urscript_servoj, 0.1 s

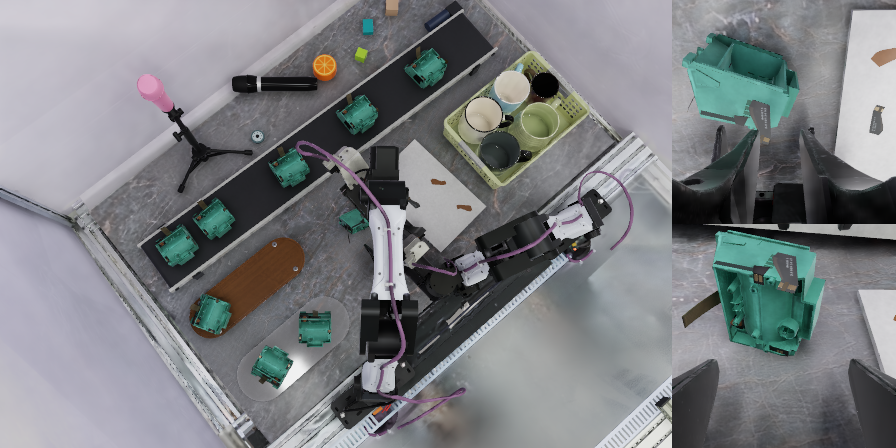R joints 76 137 53 86 70 -4, 262 70 40, 100 9 -1, 9 -100 3, 83. L joints -40 111 93 -58 -14 -44, 321 61 112, 34 4 -94, 10 -99 0, 23. Camera 138 300 1402, 15 -12 -98, -62 -78 0
servoj([1.3211, 2.3953, 0.9290, 1.4973, 1.2267, -0.0704]) # right
rq_move(6) # right
servoj([-0.6910, 1.9456, 1.6221, -1.0067, -0.2472, -0.7637]) # left
rq_move(184) # left

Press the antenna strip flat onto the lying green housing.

rq_move(3) # right
servoj([-0.6930, 1.9556, 1.5785, -0.9524, -0.2468, -0.7648]) # left
rq_move(182) # left
